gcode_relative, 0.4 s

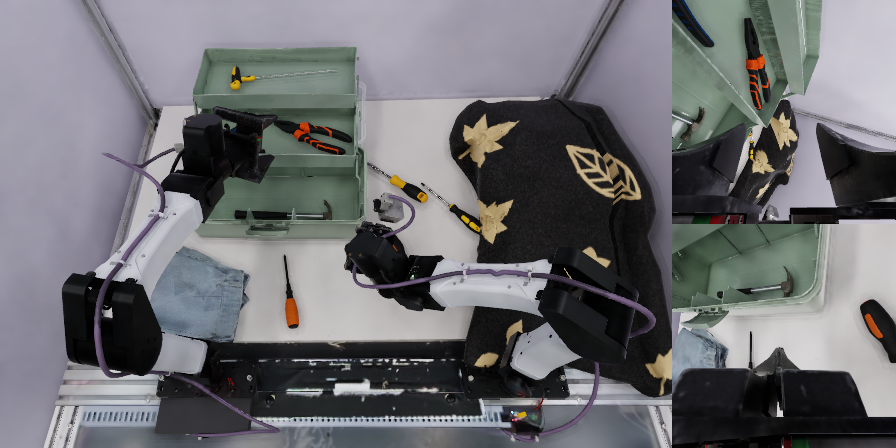R 249 15 122, 81 33 -49, 8 -88 -47, 0. L 424 179 264, 87 -24 -43, 39 -19 90, 84. Camera -175 10 948, 50 4 -86, 1 -100 -4

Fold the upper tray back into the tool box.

T1 G91 G1 X2.4 Y35.2 Z-51.0 A27.3 B8.3 C-17.0 S0.0
T2 G91 G1 X62.3 Y-39.3 Z-7.0 A-0.9 B-2.7 C3.8 S85.3
